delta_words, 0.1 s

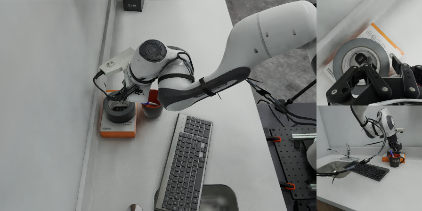R -117 778 610, -31 91 28, 68 1 73, 46. Camera 865, 0 81 59, 100 0 0

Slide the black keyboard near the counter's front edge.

R right 10 up 45 near 6 tipright 1 close 1
